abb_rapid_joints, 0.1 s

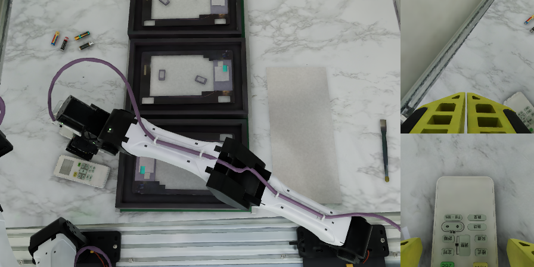R joints 67 158 144 -39 0 -1, 274 305 25, 26 56 -79, 91 -41 0, 71. L joints 34 45 45 -40 0 1, 224 445 205, 65 40 -65, 52 -85 0, 0. Camera -1 -2 856, 30 2 -95, -2 -100 -3
T_ROB_R: MoveAbsJ [67.1,157.7,144.4,-38.5,0.0,-0.8], vmax, fine, tool0;
T_ROB_R: g_MoveTo 70.9;
T_ROB_L: MoveAbsJ [34.1,45.5,45.0,-40.1,0.4,1.1], vmax, fine, tool0;
T_ROB_L: g_MoveTo 0.0;

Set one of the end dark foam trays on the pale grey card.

T_ROB_R: MoveAbsJ [67.0,157.6,146.4,-41.5,-0.3,-1.2], vmax, fine, tool0;
T_ROB_R: g_MoveTo 72.0;
